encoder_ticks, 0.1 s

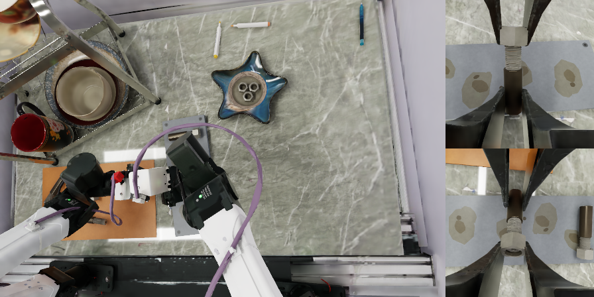R joints 34 103 72 -33 -38 -56, 284 -7 105, -6 71 -70, 98 16 8, 25. L joints -23 100 36 29 58 28, 278 44 69, 7 -96 -28, -100 -9 3, 21. Camera 304 -194 707, 10 15 -98, 3 -99 -14
2440,3219,2870,1670,1615,1405,25,1784,3186,2459,2383,2711,2362,21

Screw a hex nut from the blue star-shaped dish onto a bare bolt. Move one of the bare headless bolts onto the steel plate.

2417,3286,2930,1653,1589,1833,0,1782,3185,2458,2387,2709,2358,0
